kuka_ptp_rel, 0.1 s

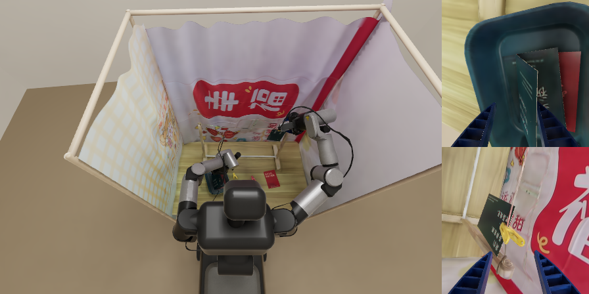R joints -95 -76 49 -63 84 -89 -3, 541 -330 503, 45 23 -86, 83 25 50, 50. L joints -82 19 -87 -58 76 89 20, 394 107 91, -3 37 -93, 16 -91 -37, 46. Camera -108 45 1456, 47 1 -88, -1 -100 -2

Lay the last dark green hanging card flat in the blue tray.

R: GRIP(50.4)
L: PTP_REL {A1 -1.75, A2 -1.98, A3 0.91, A4 2.30, A5 0.91, A6 1.58, A7 0.61}
L: GRIP(46.3)
